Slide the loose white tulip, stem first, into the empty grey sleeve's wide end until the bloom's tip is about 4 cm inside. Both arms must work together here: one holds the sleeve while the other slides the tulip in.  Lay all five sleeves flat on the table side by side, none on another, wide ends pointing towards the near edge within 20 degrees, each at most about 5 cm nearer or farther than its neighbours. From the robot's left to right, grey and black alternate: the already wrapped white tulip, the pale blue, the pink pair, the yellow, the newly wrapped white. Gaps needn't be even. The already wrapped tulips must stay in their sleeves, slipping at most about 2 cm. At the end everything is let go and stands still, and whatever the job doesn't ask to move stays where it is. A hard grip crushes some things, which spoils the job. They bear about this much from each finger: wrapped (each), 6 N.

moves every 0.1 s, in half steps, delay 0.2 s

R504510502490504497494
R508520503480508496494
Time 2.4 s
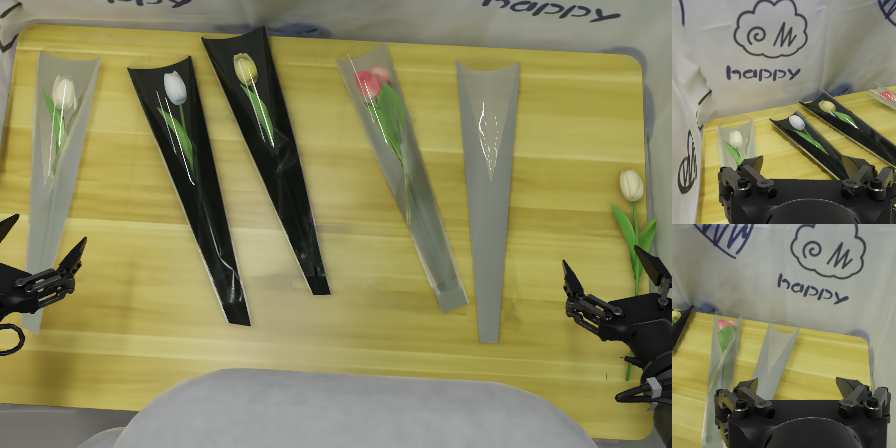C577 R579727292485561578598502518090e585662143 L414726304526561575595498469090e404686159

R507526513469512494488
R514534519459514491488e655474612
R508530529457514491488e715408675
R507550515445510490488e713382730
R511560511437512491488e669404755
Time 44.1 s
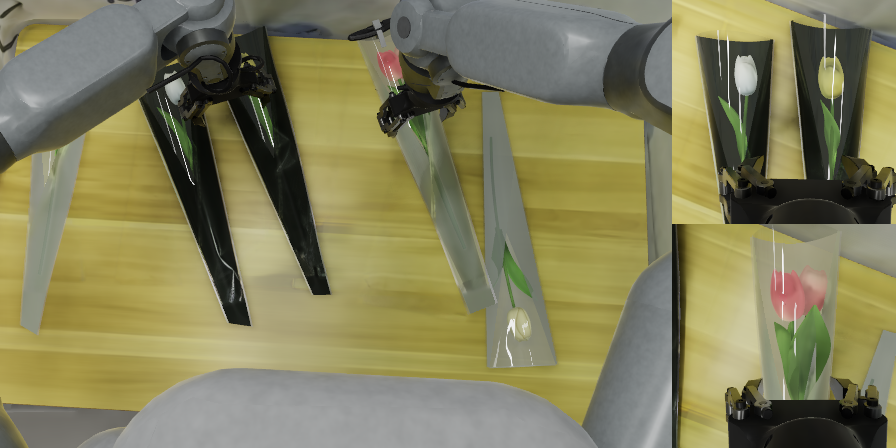C577 R535761344501600496597500526074e578621296 L467765351501600495594501534089e399669296

R636500489500514500500e549472464 L524502498
R640498491500514498500 L508500499
R631498502500514498500
R625500510500514498500
R597500514502510500500e505488492
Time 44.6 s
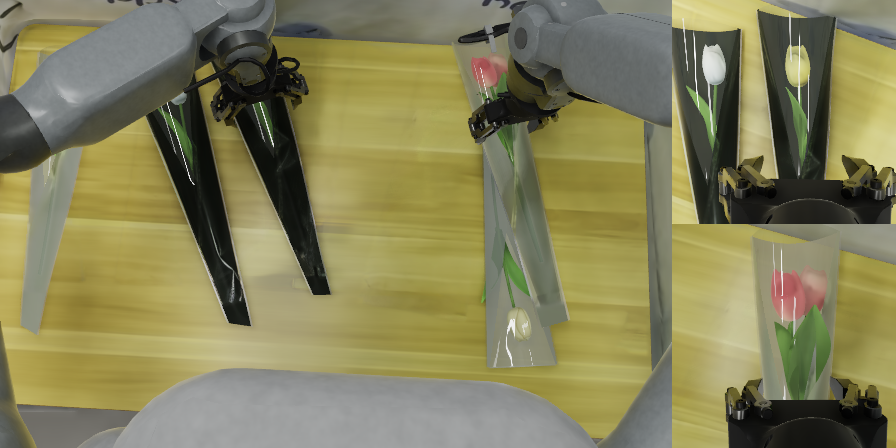C577 R564761342500600496599501517074e590617289 L474765350501600495594500534089e404670299

R579500512502506498500e494486500
R545498508
R516498505
hold
hold
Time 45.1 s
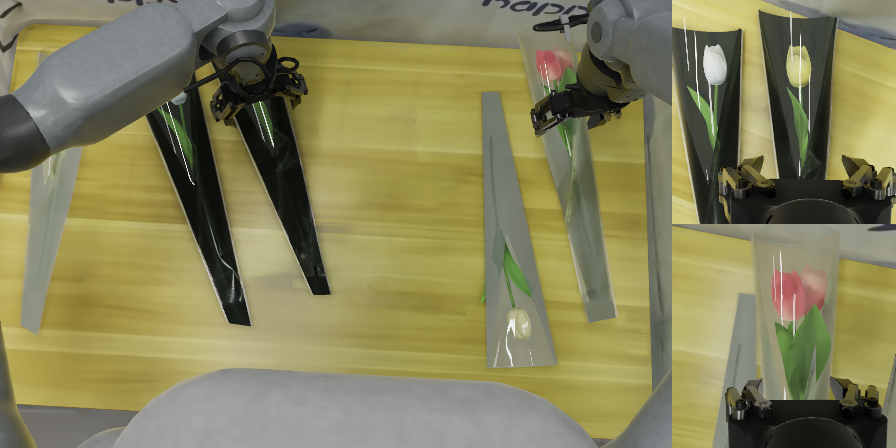C577 R582761344500600496599500510074e594616286 L474765351501600495594501534089e405670299

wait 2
L502516500
L502532500
L502558498498498500500
L502574498
L500570496
L498558494e521540488
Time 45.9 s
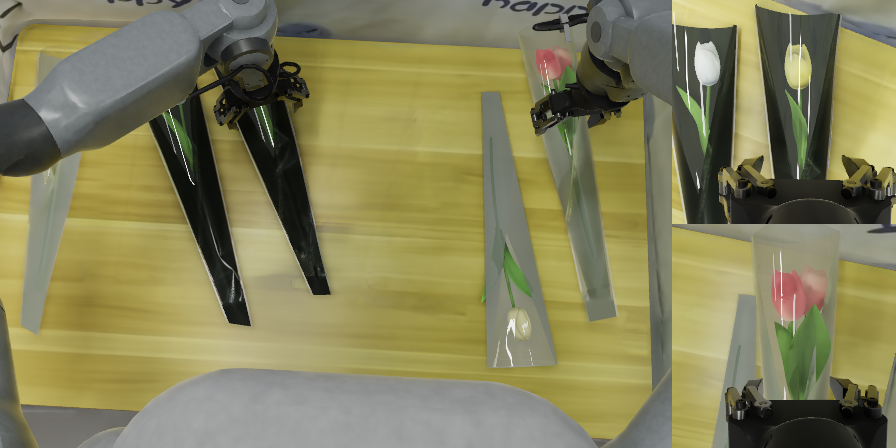C577 R582761345500600497599500511074e593616286 L474772351501600495594500535089e407673298

L500540496e517532489
L504530494
L504514500
L502506498
L502504496498502500488
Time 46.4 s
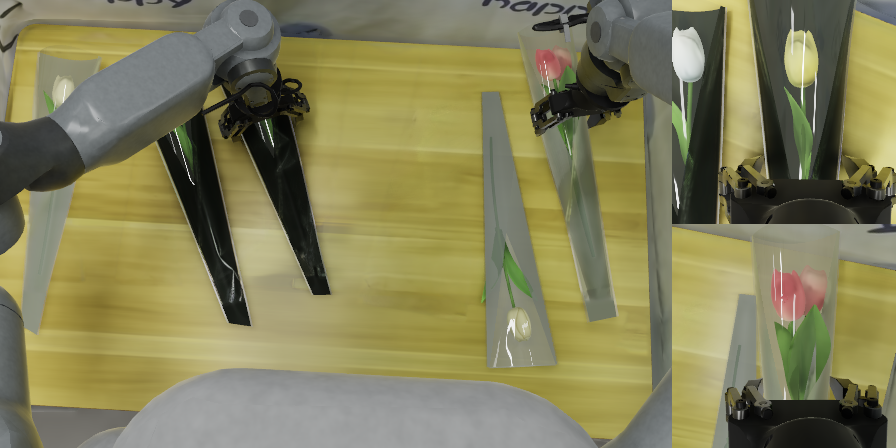C577 R582761345500600497599500511074e593616286 L474783351501600495593501536089e410679297

L502504496498502500488
L500506494498502502490
L495508492
L495508492
L493508493
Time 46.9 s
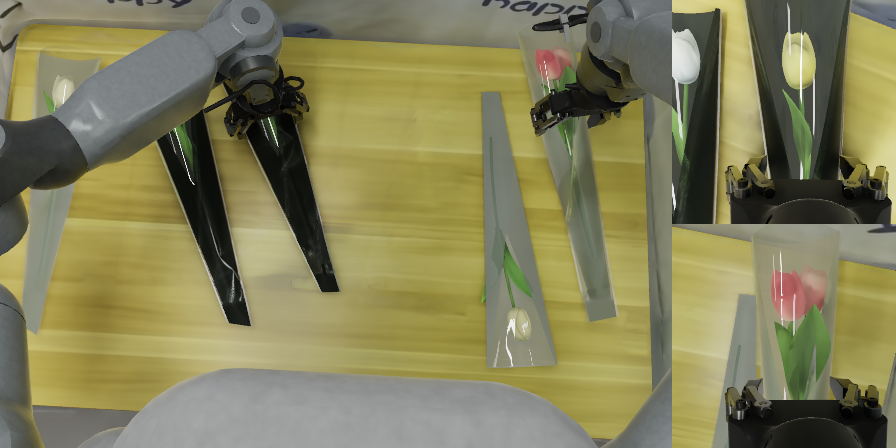C577 R582761345500600497599500511074e593616286 L475783352501600495594500535079e411679297

L493508493
L495508492
L493508493
L493508493
L495508492
L495508492
L493508493
L493508493
L495508492
L491508491
L487510487498498502500
L489510487
L491510489
L491510491
L491510491
L493510491
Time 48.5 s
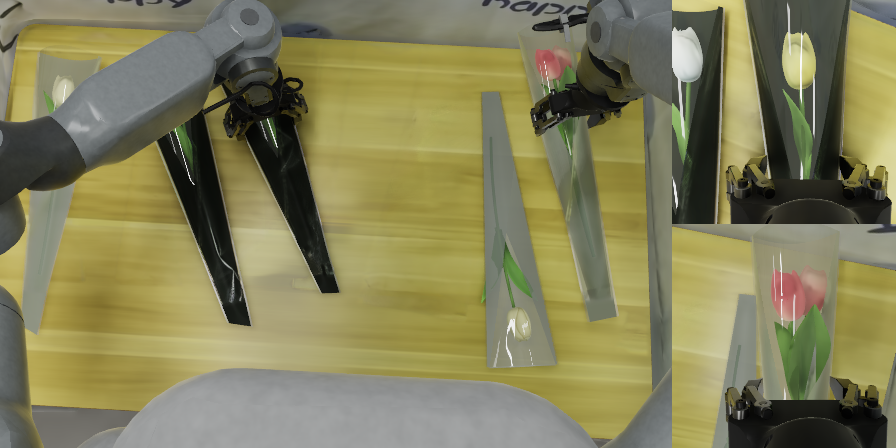C577 R582761345500600497599500511074e593616286 L474783351501600495593501536079e410679297

L493510491
L493510491
L493510491
L491508491
L489504491
L491506491
L493506493
L496506494
L496506494
L496506494
L496506494
L496506494
L496506494
L497492488
L500480480
L510456473
L518436472
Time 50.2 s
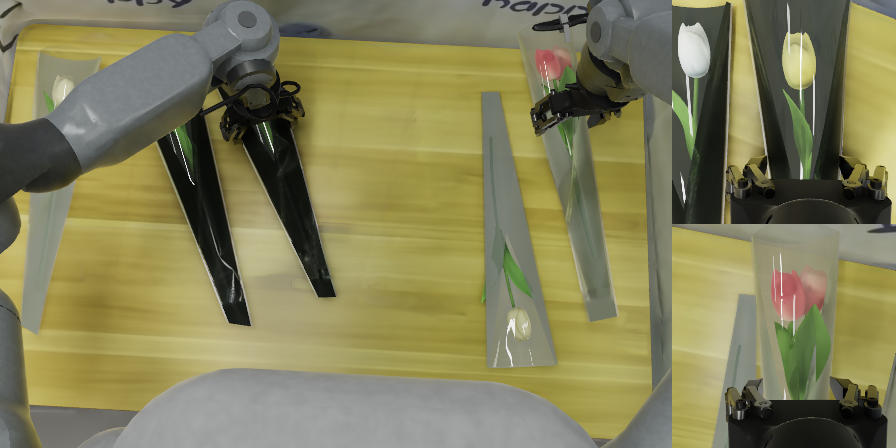C577 R582761345500600497599500511074e593616286 L473782349500600494593502536079e409679296

L520426472
L520428468
L516444475
L513456483
L507476491
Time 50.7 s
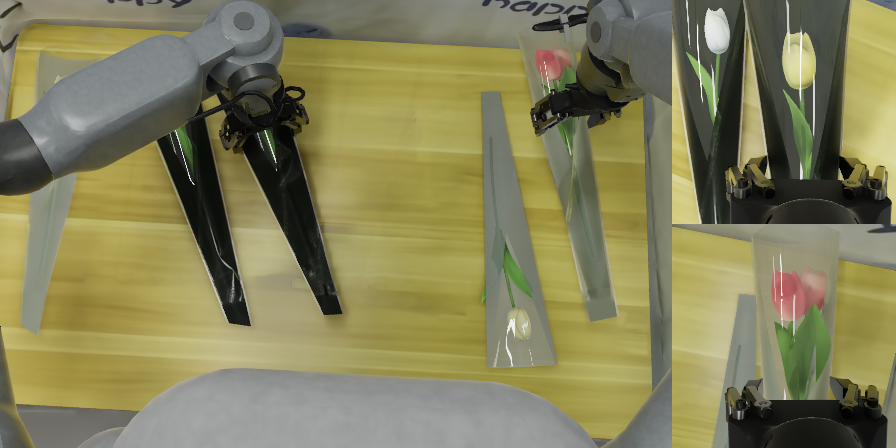C577 R582761345500600497599500511074e593616286 L475768341500600493593503536079e403675296

L504488500
L502496502
L500496504
L500496504
L500496504
L500498502
hold
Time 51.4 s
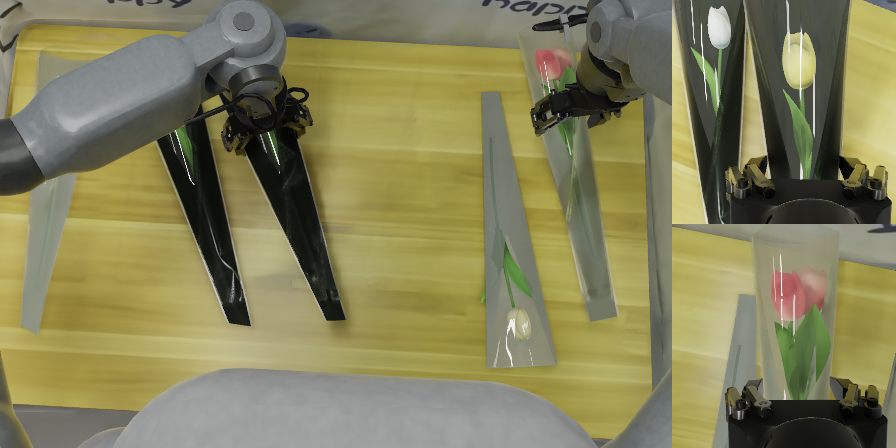C577 R582761345500600497599500511074e593616286 L476764339500600494593502535079e401674296

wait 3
L500500496500514500500
L497500492500528500500
L495500486500544500500
L493500483500552500500
L492500481500556500500
L492500481500560500500e491456513
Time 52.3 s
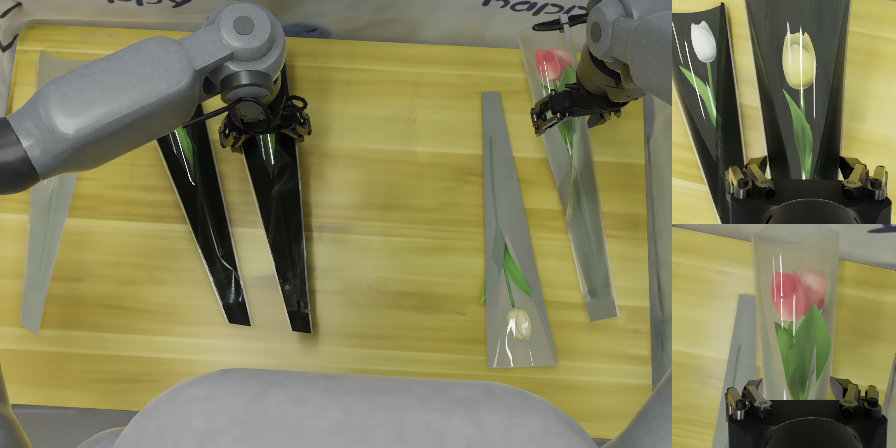C577 R582761345500600497599500511074e593616286 L475763337499600494600502509079e401668297

L494500480500560500500e510360549
L487498483500560502500
L473496486502564506500e599268560
L461498483503566508500e607316534
L458500481501564510500e589376513
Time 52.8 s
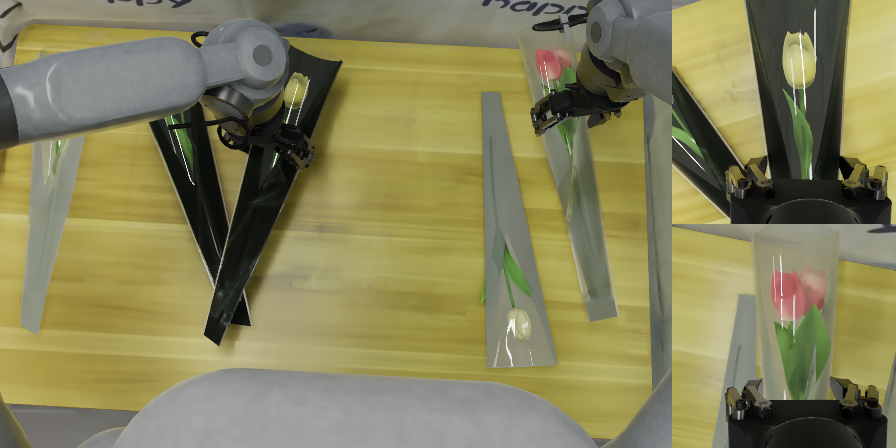C577 R582761345500600497599500511074e593616286 L477764333501600496591498459079e406644304

L469500482501560508500
L482500479500558504500
L484500475498558502500
L488502473498558502500e536466499
L488502475498556502500e546460498
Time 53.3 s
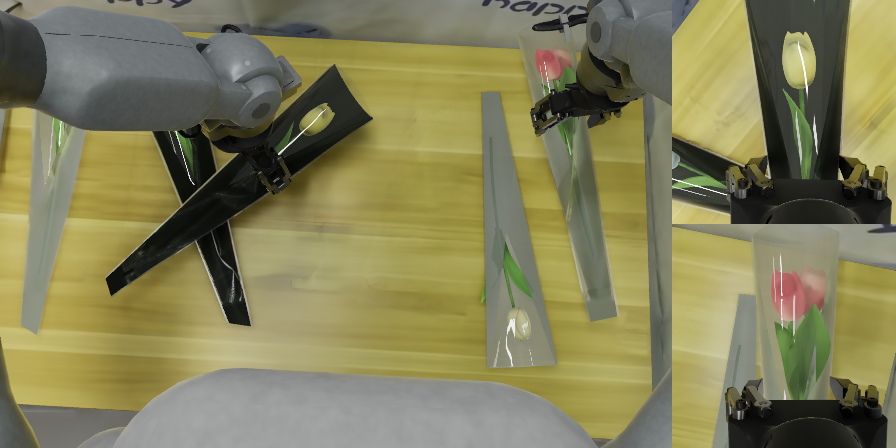C577 R582761345500600497599500511074e593616286 L471763331496600499559502419078e421620308

L492498479500558502500
L490500479500558502500
L496500476498558502500
L496500476498556502500
L496500480500558502500
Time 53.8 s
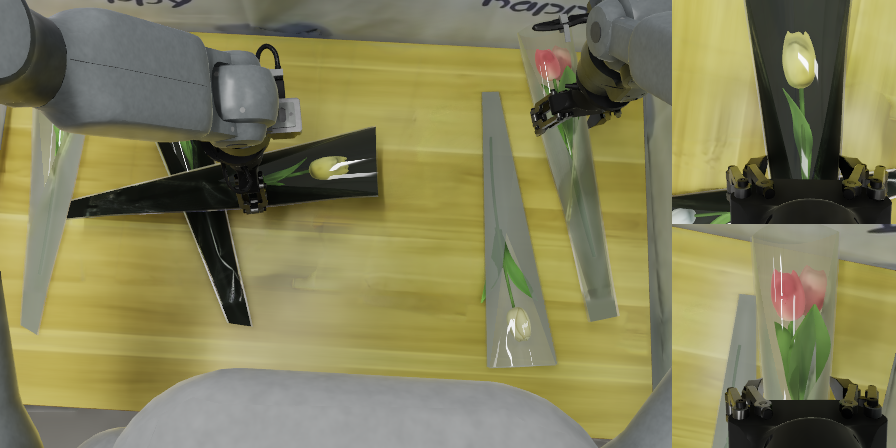C577 R582761345500600497599500511074e593616286 L471763327496600501504501400078e428613307

L494502478500558502500e490502499
L494500476498558502500e474510502
L498502474498554500500
L512502473498556500500
L516500475498558502500e498508502
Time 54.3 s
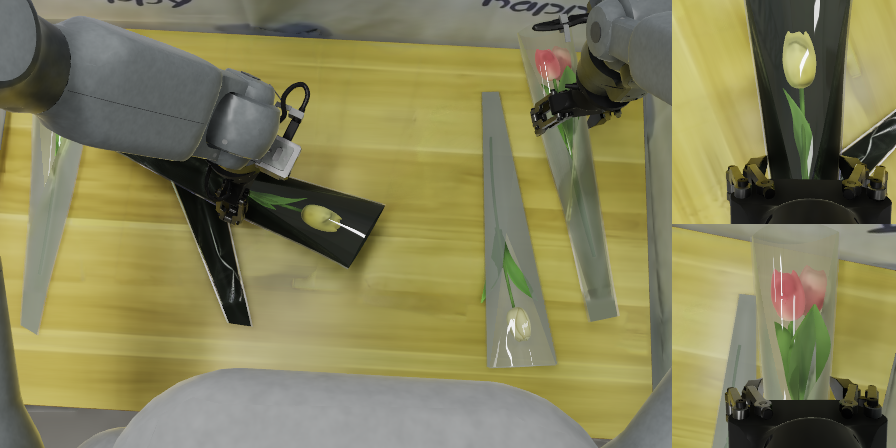C577 R582761345500600497599500511074e593616286 L471763323497600504453502412078e431611307

L548500476500558502500e501524508
L578502472498554498500
L608502469498552498500
L613502479500546500500e549542512
L621502478500544500500e537562515
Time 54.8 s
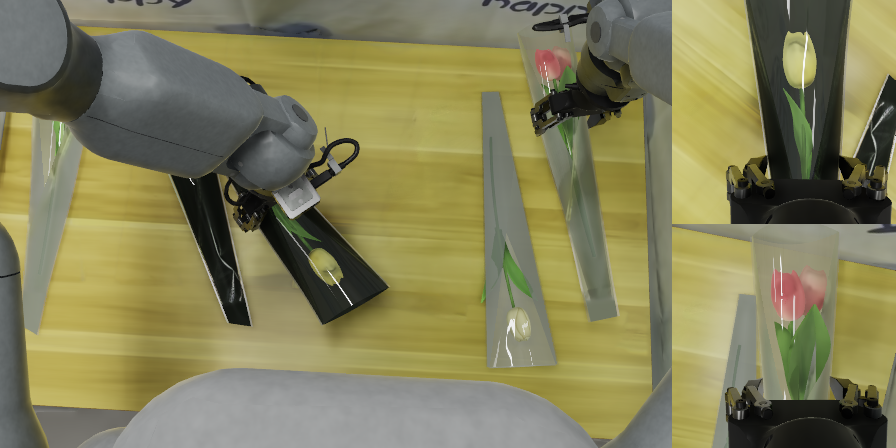C577 R582761345500600497599500511074e593616286 L486763317498600505416501446078e437616308

L623502478500538498500
L625500480500540498500
L623502478498540498500e503640514
L613528477498532498500e500678502
L600554476496526496500
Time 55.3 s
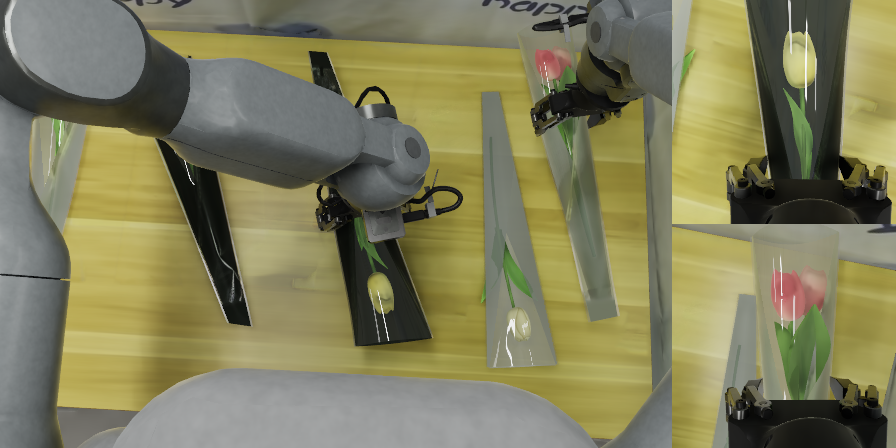C577 R582761345500600497599500511074e593616286 L513762313499600506402500480078e445631310

L557574481496512498500
L523580488e504610472
L502564496
L500546494
L502528500
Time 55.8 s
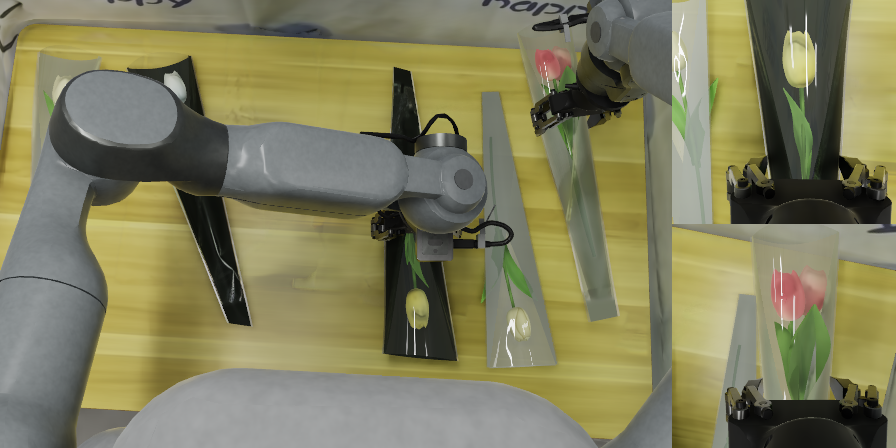C577 R582761345500600497599500511074e593616286 L529778309500600505400501496078e446667307

L500522496
L500512498498500500512
L500506498500500500512e496514494
L502502498500500500509
L500502494
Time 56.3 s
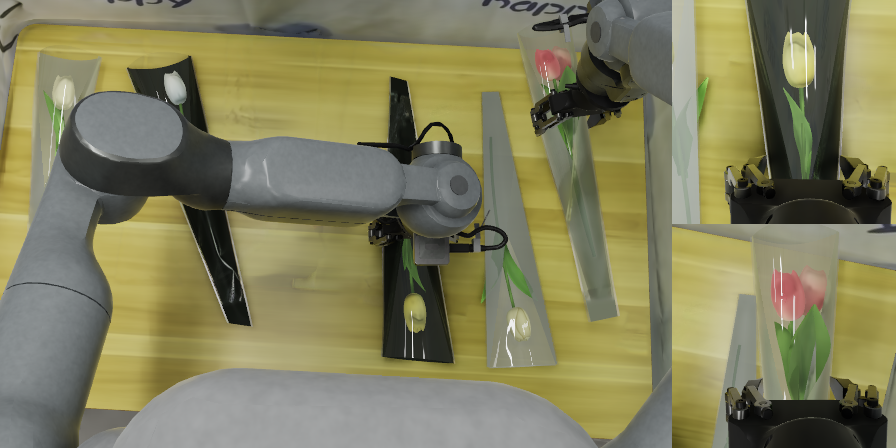C577 R582761345500600497599500511074e593616286 L529782310500600505400501496084e446673305

hold
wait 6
L500476500
L500450500
R484500495500488500500e465480517 L493412511
R469500488498474500500e452470522 L479392518502496498500
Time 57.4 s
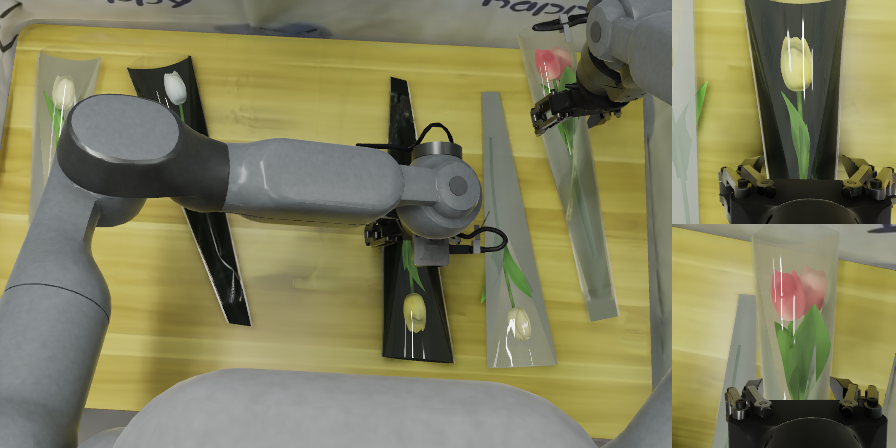C577 R582761345500600497599500511074e593615286 L528780309500600504400500496089e444673305

R452498478498456498500 L437424537502492498500e419462513
R440498475500446500500 L400466550502488498500
R427500468498442500500e441466517 L374494554500486500500
R425498468500440500500e428464522 L382494554502488498500
R427498468500436498500 L382498554502490500500
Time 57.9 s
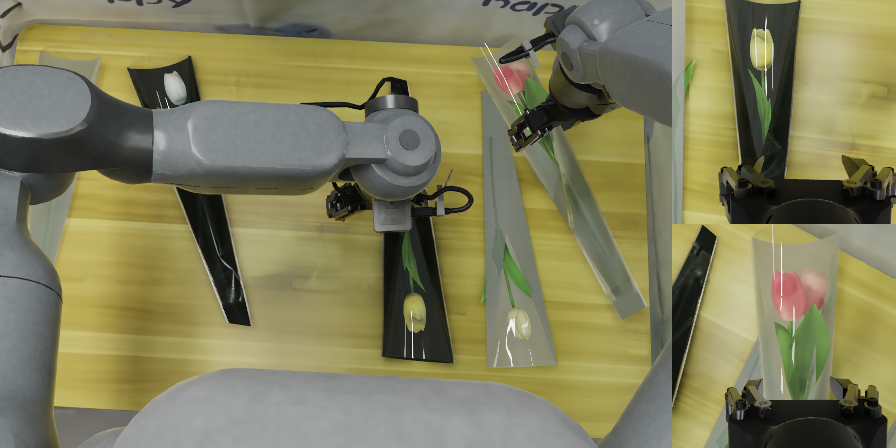C577 R569761340500600497588501547074e583610290 L509764318500600505401501488089e424664306

R429498466498438498500 L380498554500490500500
R431500465498438498500 L380498554500488500500
R431498467498438500500 L378498556502486500500
R433498465498440500500 L380498556502488500500
R437498467500440500500e490496501 L378498558500488500500
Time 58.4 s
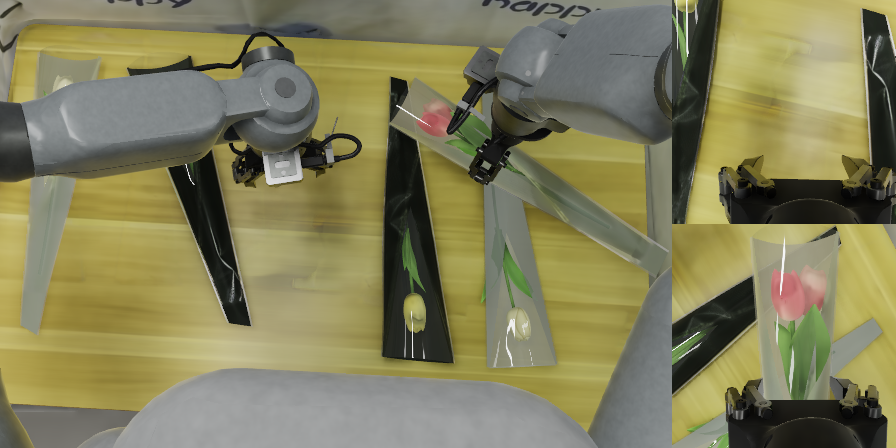C577 R552761331503600498549501587074e570604293 L477764332500600505403501478089e399658300

R437500467500438500500e502502500 L380498558500486500500
R435500465498442502500 L382498558502486500500
R437502463498440502500 L407498546502490500500
R437500465498438500500e490506505 L429498536502492500500e472504476
R439500467498438498500e502512506 L468498521e487508487
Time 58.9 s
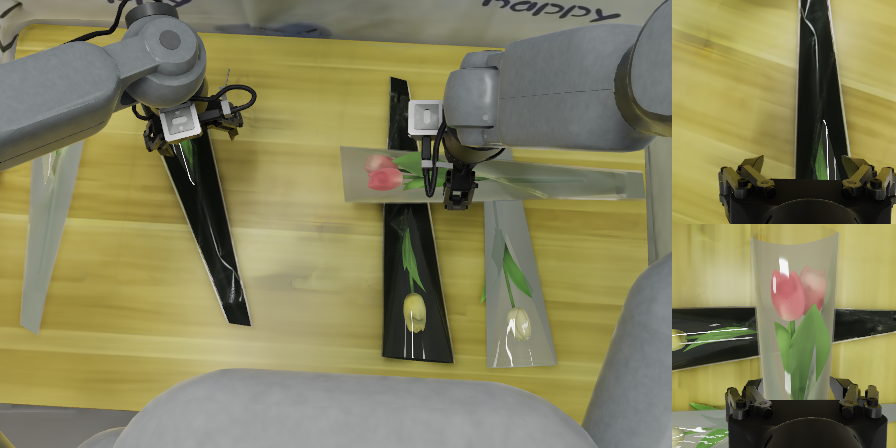C577 R539761324504600500501500600074e565603294 L451764344499600505405501469089e385655292

R433502467498442502500 L489500507
R437502463498442502500
R439500463500438500500e487510507
R439500467500438498500e499518508
R433502465498442502500
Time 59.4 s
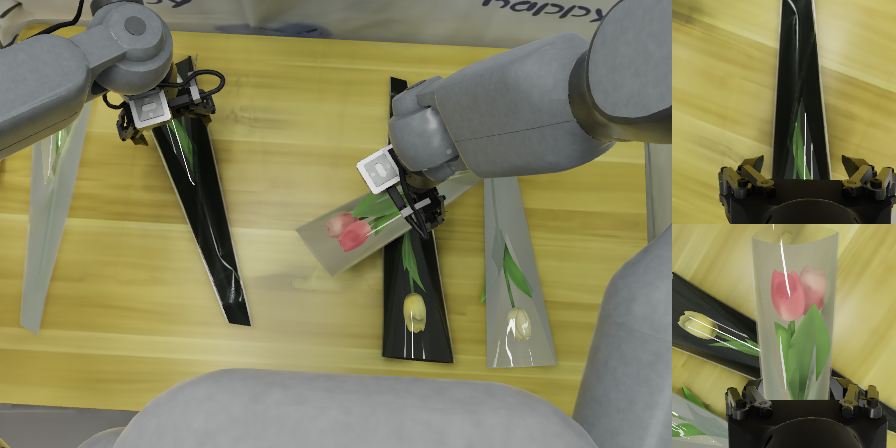C577 R524761317504600502447501585074e559603296 L444764347499600506406501466089e382655289

R435502465498440502500
R439500465498438500500e479516510
R439500467500440498500e491524511
R435502465498442502500
R441524465498444502500
